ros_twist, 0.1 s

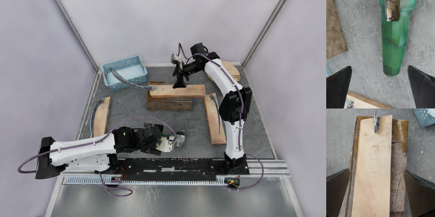R 441 -24 204, 1 86 -50, 100 0 1, 86. L 134 94 138, 40 -39 -83, -87 11 -48, 86. Camera -113 13 855, 49 3 -87, 1 -100 -3

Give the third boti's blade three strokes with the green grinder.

right_twist: {linear: {x: 0.000, y: 0.000, z: 0.000}, angular: {x: 0.00, y: 0.00, z: 0.00}}
right_gripper: {position: 0.086}
left_twist: {linear: {x: 0.000, y: 0.000, z: 0.000}, angular: {x: 0.00, y: 0.00, z: 0.00}}
left_gripper: {position: 0.086}
